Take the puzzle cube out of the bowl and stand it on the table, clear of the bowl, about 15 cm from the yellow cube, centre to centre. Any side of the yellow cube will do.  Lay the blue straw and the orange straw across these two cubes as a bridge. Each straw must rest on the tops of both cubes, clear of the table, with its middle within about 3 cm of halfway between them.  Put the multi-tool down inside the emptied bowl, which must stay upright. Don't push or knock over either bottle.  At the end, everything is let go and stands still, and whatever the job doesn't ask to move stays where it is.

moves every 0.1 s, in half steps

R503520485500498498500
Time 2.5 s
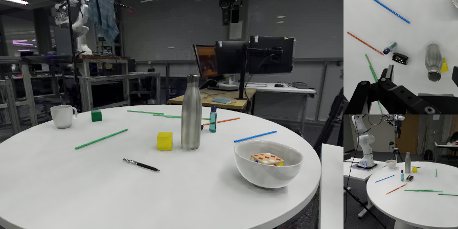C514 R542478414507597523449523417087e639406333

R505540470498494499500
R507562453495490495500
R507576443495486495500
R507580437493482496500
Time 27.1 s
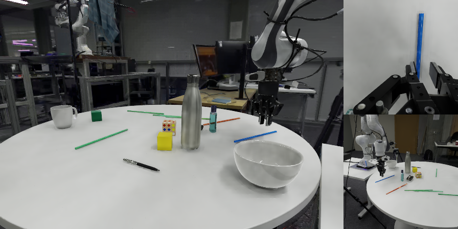C514 R593564451500600500546499411026e612413378

R509520502
R507518502
R507516504500496502500
R507516504
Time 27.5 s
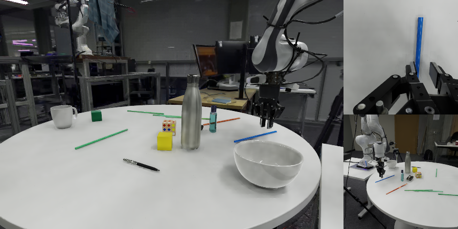C514 R595567451501600500547499412026e611414380

R505512503
R500508502
R497502503
R495500503
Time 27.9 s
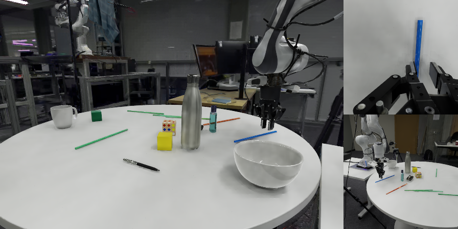C514 R596568451501600500548499412026e611414382

R495498503
R497498503
hold
hold
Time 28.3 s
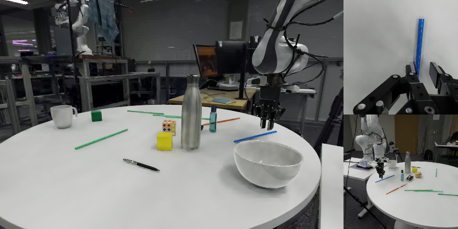C514 R595568451500600500548500412026e611414382

hold
hold
R497508503
R497516503
R497524503
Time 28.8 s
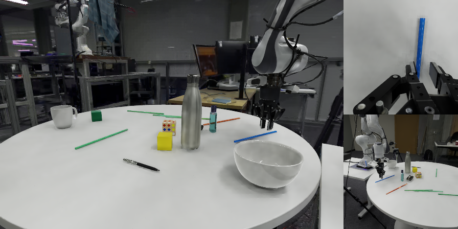C514 R595569451500600500548500412026e611414382

R499524502
R499526502
R499524504
R499524504
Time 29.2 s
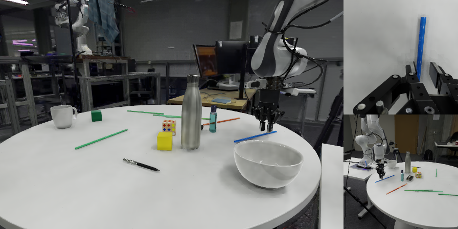C514 R595572451500600500548500412026e610416384

R499522504
R501520504
R501516504
R501512506
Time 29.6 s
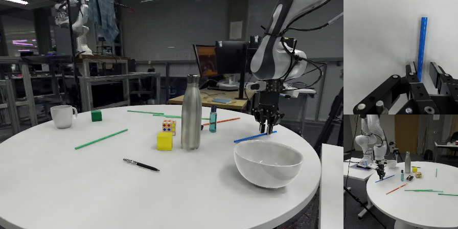C514 R595574451500600500548500412026e609417386

R499508506
R499506504
R499506504
R499506502
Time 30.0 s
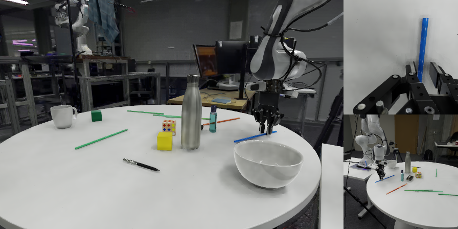C514 R595574451500600500548500412026e609417386

R500506502
R500504502
hold
hold
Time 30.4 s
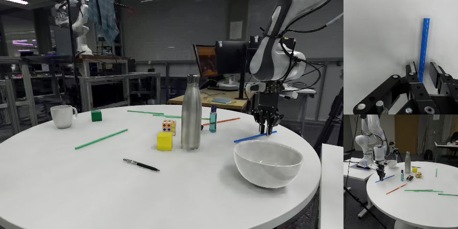C514 R595575451500600500548500412026e609418387

hold
hold
hold
R500500500500498500474
R500500500500498500474
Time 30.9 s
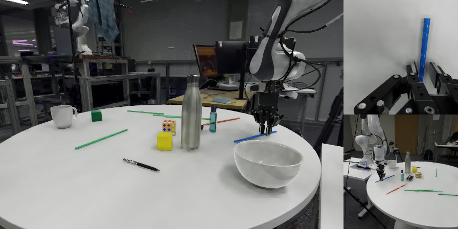C514 R595575451500600500549500413019e609418387

R500500500500498500476
R500500500500500500486
R500500500500500500494
R500500500500500500494
R500500498500500500494
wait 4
R500474500
R498448500
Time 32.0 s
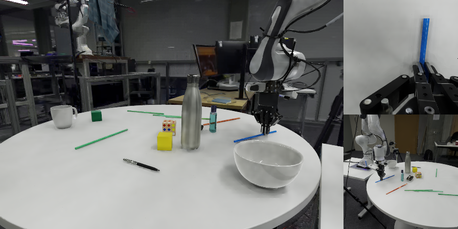C514 R594575451500600500549500413006e609418387

R478410509
R461374516
R438358523500498498494
R420354527
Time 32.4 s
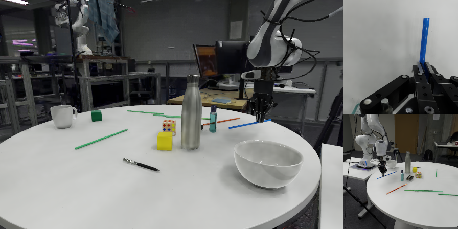C514 R588560456498600501550502414006e611413379

R408368530499496496494
R403384533497494495494
R409410532497492495494
R415432531496492493494
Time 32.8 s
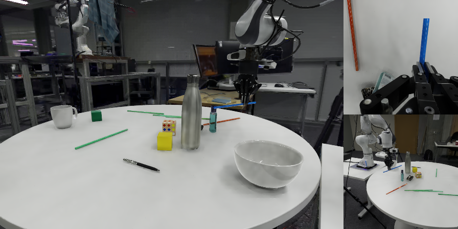C514 R573543462497600501554503416006e612410373

R423446529498492492494
R447468521498496492494
R446478523498494492494
R440482525498492490494
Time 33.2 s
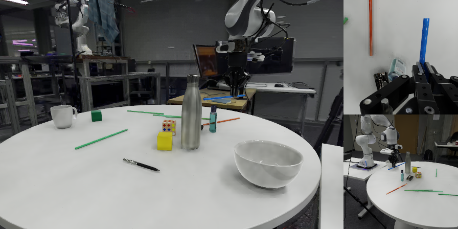C514 R562537465496600501558503419006e610411374

R426480528498490490494
R440484523498492490494
R435488520498490492494
R430492519498486490494
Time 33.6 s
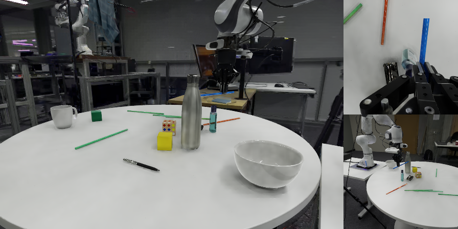C514 R553534468496600501562503422006e607413376

R419494521498482490494
R436496517500486490494
R431502514500482492494
R429508511500478492494
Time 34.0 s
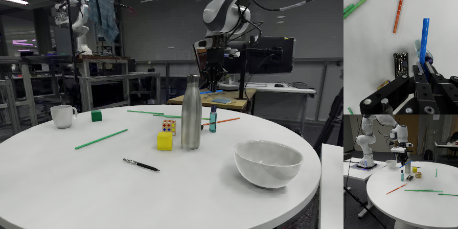C514 R540533470496600501569503428006e602416380

R419510507500474492494
R438508507500480492494
R434514501500478490494
R432518498500474490494
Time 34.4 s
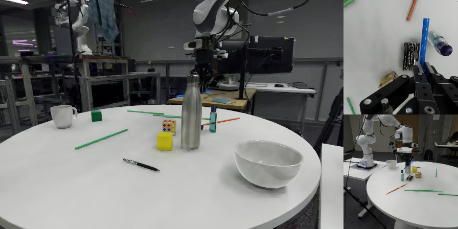C514 R531534470496600501575504434006e598419383

R420522492500470490494
R439518494500476492494
R438524488502474491494
R438528482502470491494
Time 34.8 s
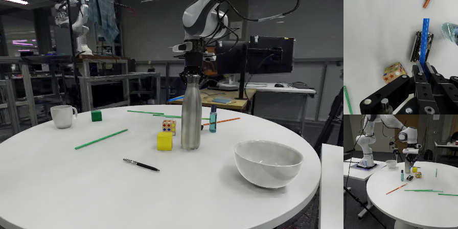C514 R518537468496600501584503446006e592424386

R428530476502466491494
R444524482502474491494
R443528477502474491494
R444532472502470491494
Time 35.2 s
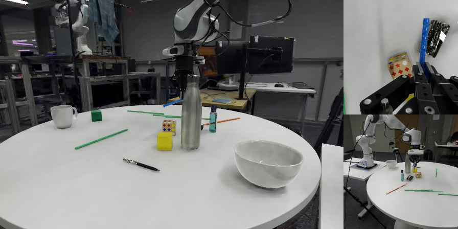C514 R509540464496600500591503458006e588427387

R438536463504466491494
R434542456504464491494
R433546450504464491494
R435546452504464493494
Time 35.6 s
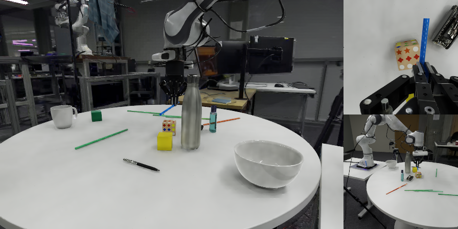C514 R500545457498600500596502472006e584430387

R453536468505474495494
R467542481505478495494
R479544491507484494494
R484546494507486494494
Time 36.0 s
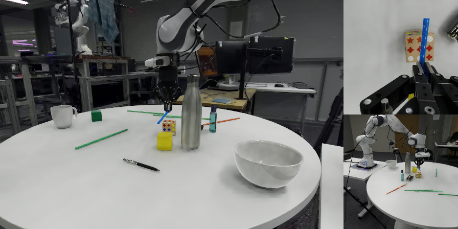C514 R494550451498600499599502484006e581433388

R486546493505488495494
R486540493505488497494
R488532495505490497494
R489526496505490497494
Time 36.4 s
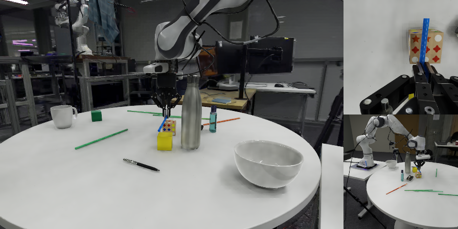C514 R492557449498600500599502489006e579436389

R493518498505492495494
R494518499505494495494
R496520501507496494494
R497520503507498494494
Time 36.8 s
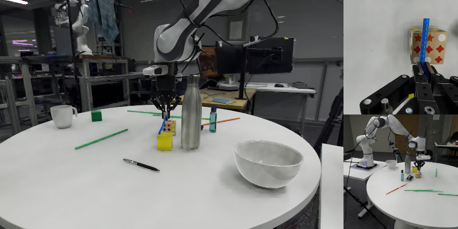C514 R492558449498600499600502491006e578437389

R497520503505498495494
R497518503505498497494
R497514505505498497494
R499510504505498497494
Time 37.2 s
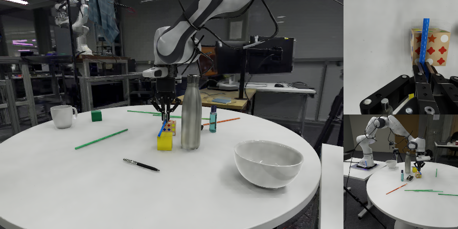C514 R491560449498600500600502491006e578438390

R499508504505498495494
R501506504505498495494
R501506504505498495494
R500506502505500495494
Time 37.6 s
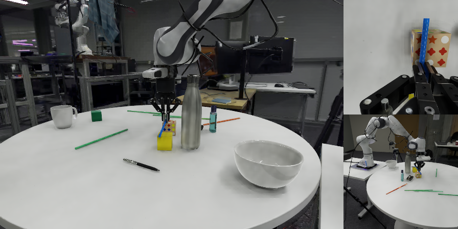C514 R491561449499600500600501492006e577438390

R500504502
hold
hold
hold
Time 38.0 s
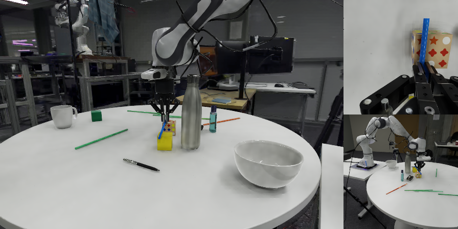C514 R491561449500600502600500492006e576439389

hold
hold
hold
hold
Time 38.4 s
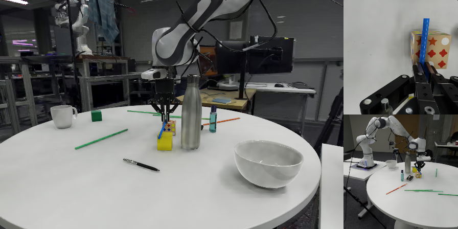C514 R491561450500600502600500491006e576439389

hold
hold
hold
hold
R500500498500498500514
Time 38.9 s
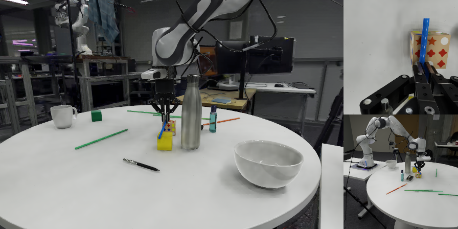C514 R491561449501600502600500491006e576439389

R500500498500498500508
R500500498500498500507
hold
hold
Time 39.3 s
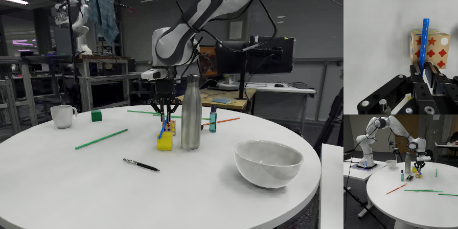C514 R491561449501600502600499491014e577438389

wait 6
R505474503500502500500
R508450506
R529440526498510500500
R549436542499516502500
R569442556499522502500
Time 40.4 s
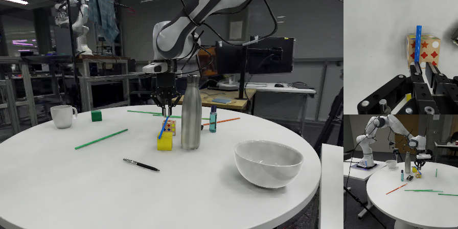C514 R493555452501600503599499490014e578437388

R562460543499520502500
R567472538497522503500
R568480533495524503500
R577482537495528503500
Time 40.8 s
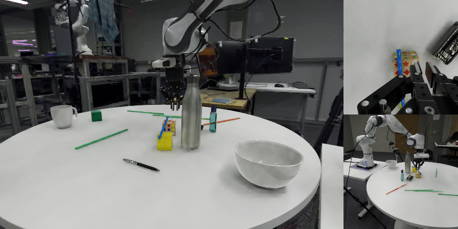C514 R503551463501600503598499481014e583434390

R564484528497524503500
R569486531497524503500
R571488530497526503500
R577488537495528505500
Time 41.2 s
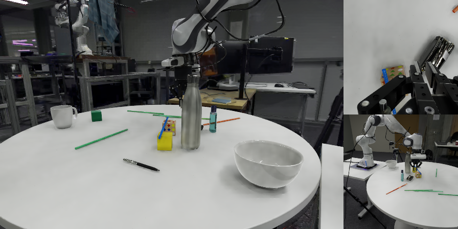C514 R512550470502600503596499471014e586433392

R564490528495526505500
R567492529497526505513
R569494531497528505513
R576496535497530505510
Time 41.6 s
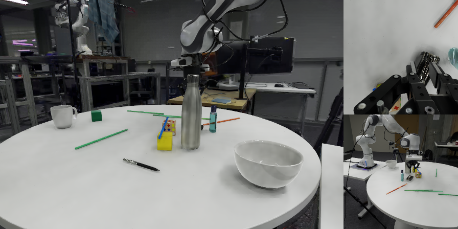C514 R522550477502600502592499461026e589432394

R562494528497526505500
R565496530497526505500
R567500531497528505500
R574502536498530507500
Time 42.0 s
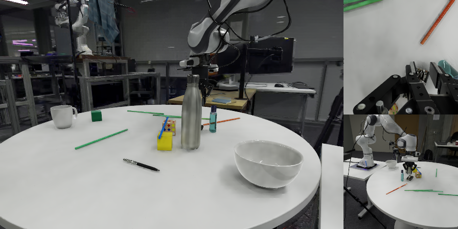C514 R532550484503600502588499452026e592432396

R560502527498526507500
R563506530498526507500
R564510534499528506500
R569514539499532506500
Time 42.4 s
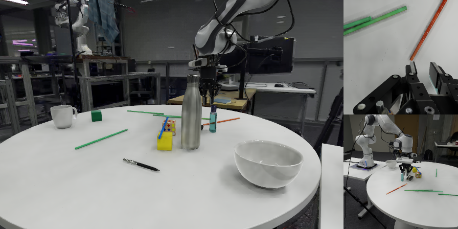C514 R542550490502600501582498443026e595432398

R555514532499528506500
R558520536499528506500
R559526539499530506500
R566530546501534506500
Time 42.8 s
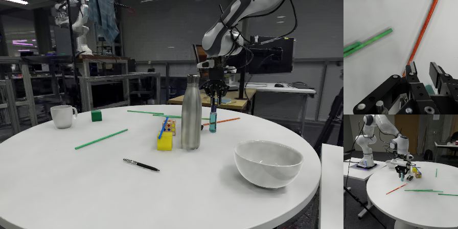C514 R551552494503600500576498435026e598433400

R551526541501528506500
R552528545501528506500
R552532547502530508500
R555534551502532508500
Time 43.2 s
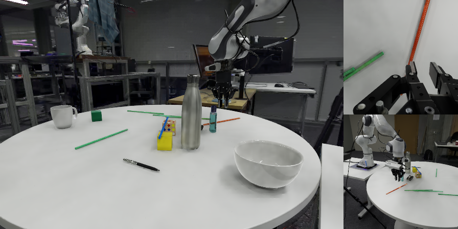C514 R563556500503600499567497425026e600435403

R548532546504530507500
R538538538503526505500
R524540531503522505500
R514540525503518505500
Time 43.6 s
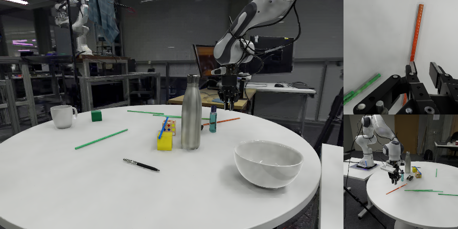C514 R570561503503600499559497419026e602438406

R510536524504516507500
R509530522504516507500
R509524522504514507500
R508522523503514505500
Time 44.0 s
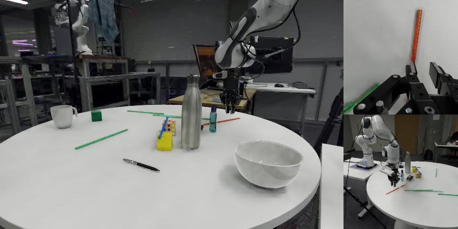C514 R572565504503600498556497417026e602440408

R507520521503512505500
R505520521503512505500
R505520519503512505500
R502516518503512505500
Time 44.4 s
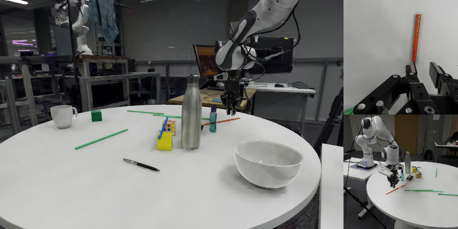C514 R574567505503600498554497416026e602441409

R500510518503510505500
R498506517504508507500
R497504515504508507500
R497504515504508507500
